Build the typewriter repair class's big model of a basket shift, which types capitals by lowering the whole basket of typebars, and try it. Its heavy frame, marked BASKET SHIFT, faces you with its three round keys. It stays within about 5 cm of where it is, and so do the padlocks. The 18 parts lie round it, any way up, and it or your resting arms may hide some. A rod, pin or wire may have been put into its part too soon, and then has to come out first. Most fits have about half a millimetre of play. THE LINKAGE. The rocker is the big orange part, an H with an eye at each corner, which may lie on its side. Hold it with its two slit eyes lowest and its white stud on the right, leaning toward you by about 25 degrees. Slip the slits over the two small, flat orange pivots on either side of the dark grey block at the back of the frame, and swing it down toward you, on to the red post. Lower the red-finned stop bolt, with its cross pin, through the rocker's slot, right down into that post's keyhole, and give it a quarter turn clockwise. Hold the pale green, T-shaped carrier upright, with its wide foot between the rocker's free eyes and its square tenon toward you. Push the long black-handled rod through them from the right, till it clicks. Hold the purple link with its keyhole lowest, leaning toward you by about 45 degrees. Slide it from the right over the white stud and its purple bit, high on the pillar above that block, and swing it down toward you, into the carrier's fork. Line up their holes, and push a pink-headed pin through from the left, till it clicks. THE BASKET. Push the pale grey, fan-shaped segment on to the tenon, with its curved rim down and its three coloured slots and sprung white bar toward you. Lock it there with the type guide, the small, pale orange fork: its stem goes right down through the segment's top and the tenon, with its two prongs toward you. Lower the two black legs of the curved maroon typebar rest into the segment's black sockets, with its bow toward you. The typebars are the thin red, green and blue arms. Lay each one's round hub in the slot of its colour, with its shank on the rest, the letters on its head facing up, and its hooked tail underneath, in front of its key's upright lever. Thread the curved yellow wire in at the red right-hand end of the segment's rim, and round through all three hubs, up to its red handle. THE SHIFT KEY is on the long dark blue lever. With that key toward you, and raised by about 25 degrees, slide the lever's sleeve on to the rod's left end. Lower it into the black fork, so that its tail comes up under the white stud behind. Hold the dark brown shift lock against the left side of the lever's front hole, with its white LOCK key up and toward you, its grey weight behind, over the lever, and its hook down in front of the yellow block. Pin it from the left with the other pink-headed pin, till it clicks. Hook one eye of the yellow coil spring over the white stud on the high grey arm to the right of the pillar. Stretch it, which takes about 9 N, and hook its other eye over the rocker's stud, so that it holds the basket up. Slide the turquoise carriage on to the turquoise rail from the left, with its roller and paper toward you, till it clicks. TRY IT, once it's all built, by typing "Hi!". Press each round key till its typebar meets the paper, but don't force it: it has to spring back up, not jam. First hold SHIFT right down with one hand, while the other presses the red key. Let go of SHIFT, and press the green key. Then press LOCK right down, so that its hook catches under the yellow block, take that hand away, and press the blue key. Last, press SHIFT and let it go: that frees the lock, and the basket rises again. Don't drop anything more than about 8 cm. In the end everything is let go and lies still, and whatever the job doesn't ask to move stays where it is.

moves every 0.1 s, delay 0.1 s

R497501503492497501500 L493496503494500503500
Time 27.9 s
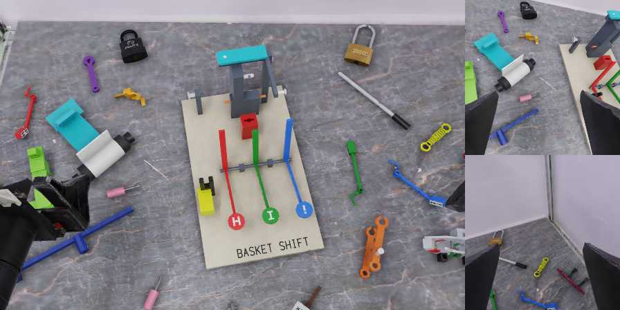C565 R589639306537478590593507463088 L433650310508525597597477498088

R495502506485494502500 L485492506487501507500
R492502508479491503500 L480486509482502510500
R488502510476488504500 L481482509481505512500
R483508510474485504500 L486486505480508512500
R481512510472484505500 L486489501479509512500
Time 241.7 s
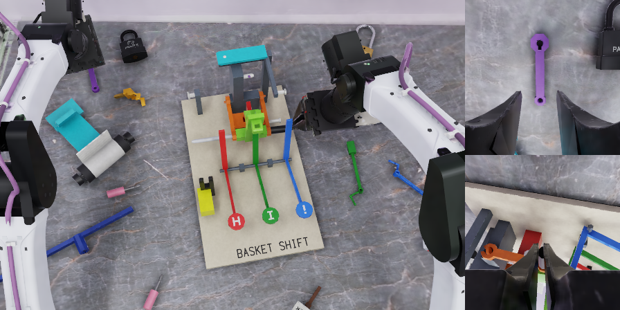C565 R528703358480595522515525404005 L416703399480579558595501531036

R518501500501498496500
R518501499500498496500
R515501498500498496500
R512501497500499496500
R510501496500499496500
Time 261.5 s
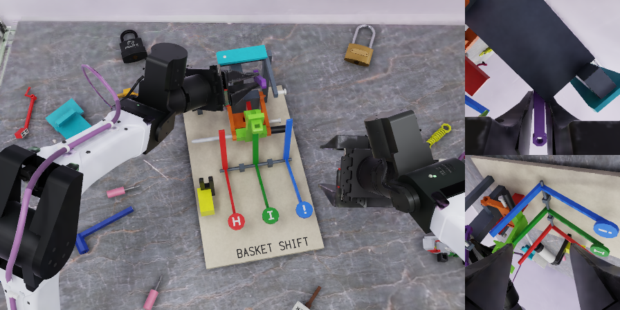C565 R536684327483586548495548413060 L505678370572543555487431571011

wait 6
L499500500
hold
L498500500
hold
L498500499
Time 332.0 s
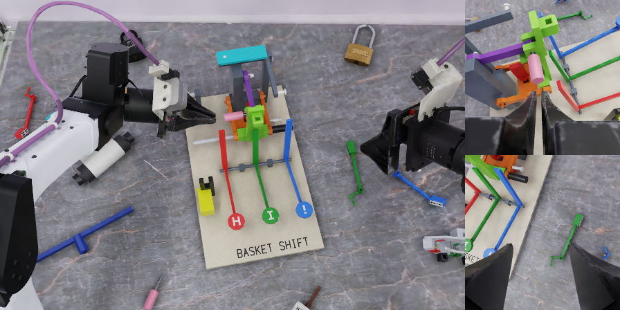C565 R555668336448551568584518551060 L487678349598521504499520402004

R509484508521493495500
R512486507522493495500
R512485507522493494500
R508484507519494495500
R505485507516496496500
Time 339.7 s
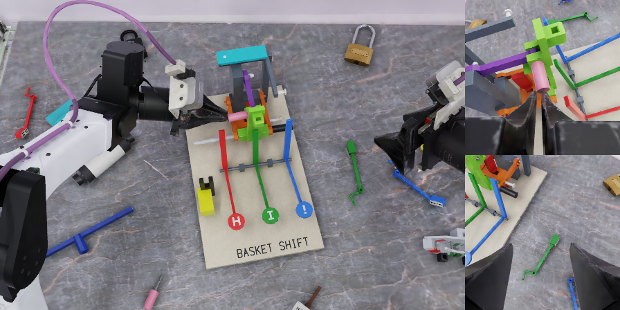C565 R559663338443537573579500561060 L493679351597523504499522402004

L481496494
L480495496
L482494497
L485494497
L487494497
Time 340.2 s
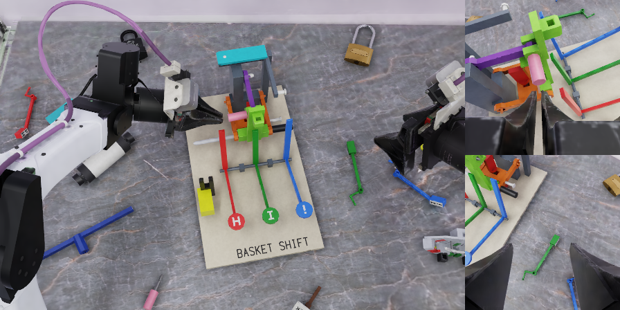C565 R559663338443537573579500561060 L491680350597523504499520402004

L487494497
L488494497
L488494498
L489494499
L494495499
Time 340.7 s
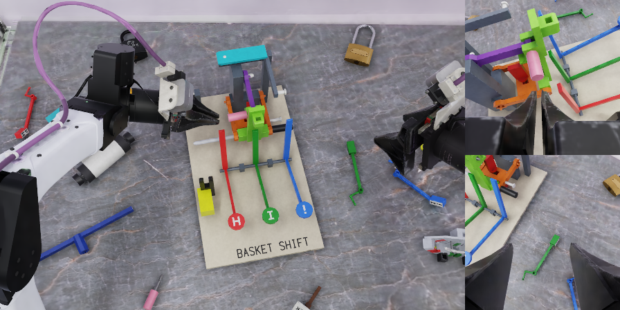C565 R559663338443537573579500561060 L488679349597522504500520402004

L498499498
L501502498
L501502499
hold
hold
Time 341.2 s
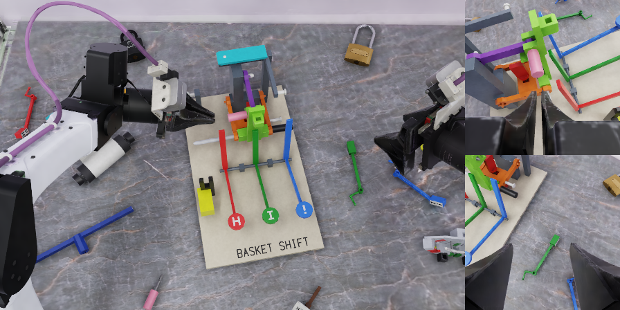C565 R559663338443537573579500561060 L487678349598521504500520402004

hold
R509508491498504500486
R518516481496508499486
R526524472494512499490
R521524473493510500500
R521528472491510500486
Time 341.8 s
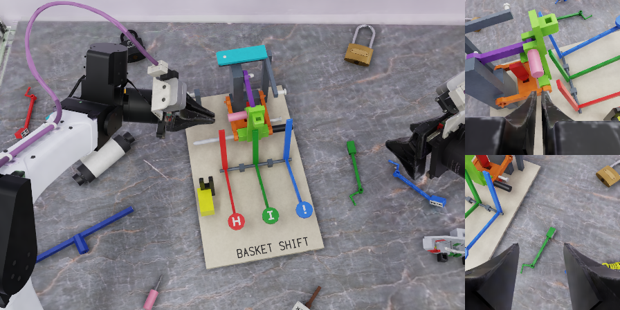C565 R565665333450538577584500554047 L487678349598521504500520402004

R521532472490511500486
R526539466488513500490
R519532471490510500500
R520530471491510499500
R521532470490510499500
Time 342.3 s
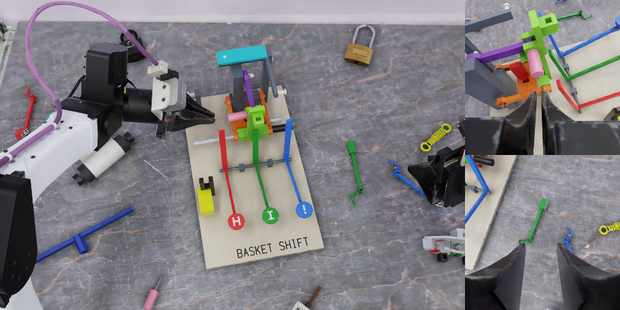C565 R572671325459544580590504543033 L487678349598521504500520402004

R526539465489512499500
R519533471490509499500
R517534471490508499500
R518534469490508499500
R523539463489511499500
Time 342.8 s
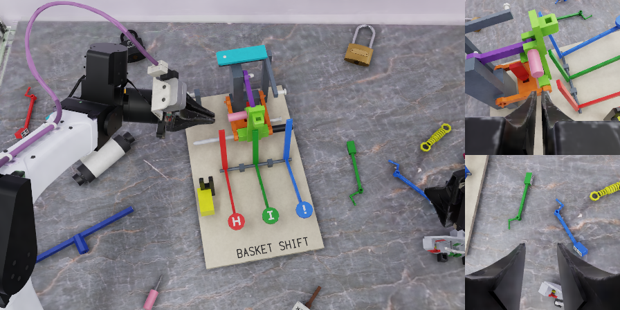C565 R582679316472550582595507529033 L487678349598521504500520402004

R517533470491508500500
R514532470491507500500
R514533469491506500500
R518537464490509500500
R511531470491506501500
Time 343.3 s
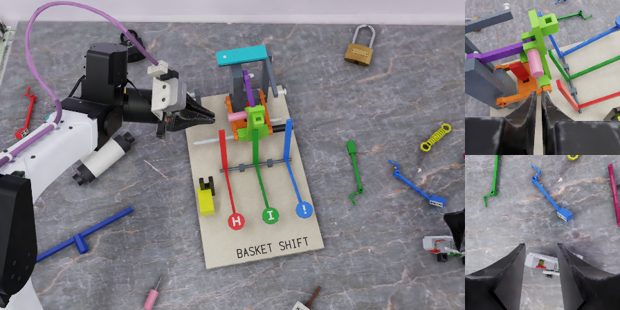C565 R593687306487557581599506511033 L487678349598521504500520402004

R508531471492504502500
R509531471492504502500
R510533470492505503500
R508531471492505503500
R502528476493502503500
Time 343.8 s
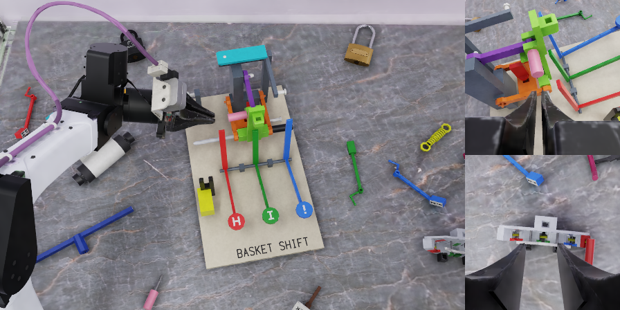C565 R601694296499564577600505498033 L487678349598521504500520402004

R500525479494501503500
R497522483496500503500
R495520485496500504500
R494519487497499504500
R493518488497499504500
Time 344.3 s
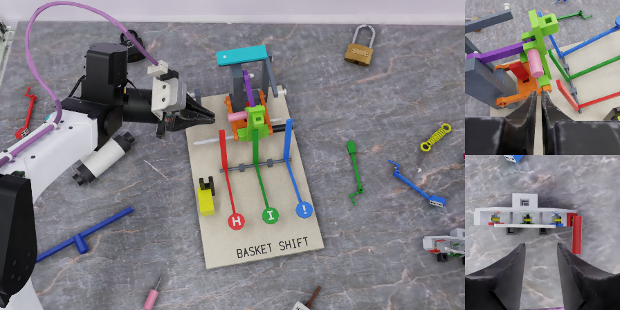C565 R605698291504567574600504492033 L487678349598521504500520402004

R493518488497499504500
R491517489497499505500
R492517489497500505500
R491517490497500505500
R490516491498499505500
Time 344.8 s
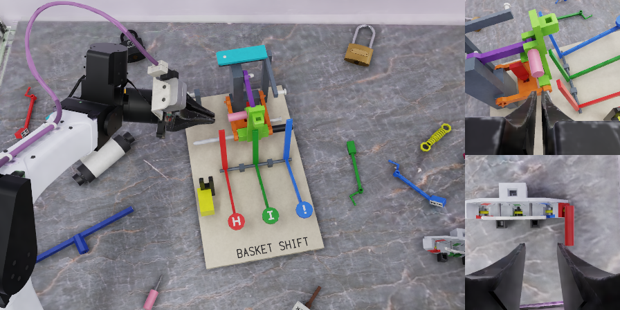C565 R608700289506569573599504489033 L487678349598521504500520402004

R489514493498499504500
R488513494499498504500
R487512495499498504500
R487512496499498504500
R488511496499498504500
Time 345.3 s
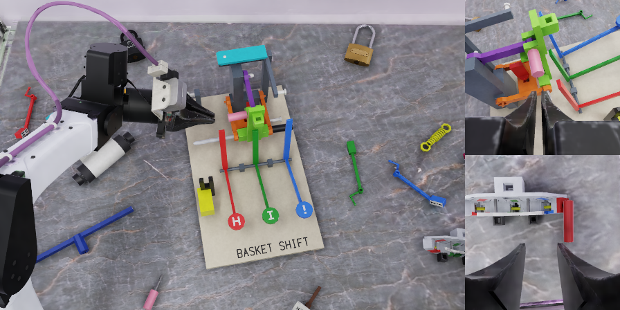C565 R607701288505569572599505489033 L487678349598521504500520402004

R489509497499498504500
R493504498500498503500
R496501500
R497501500
R497500501
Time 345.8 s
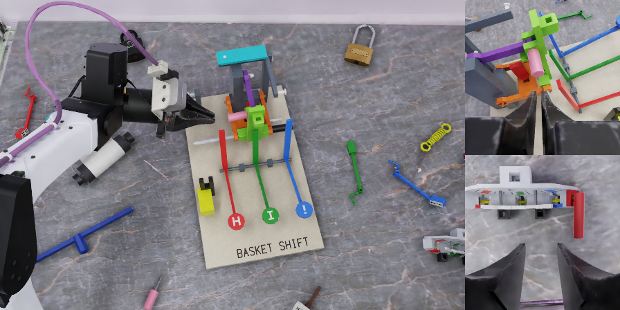C565 R605704287502570571599507490033 L487678349598521504500520402004

R498500501
hold
hold
R500503502
R500505504
R500506505
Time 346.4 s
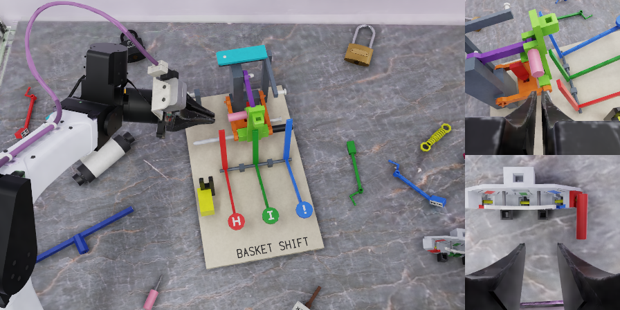C565 R604704287501570571599508491033 L487678349598521504500520402004

R503506506
R505505507
R506505507
R506505507500501497500
R507505507500502497500
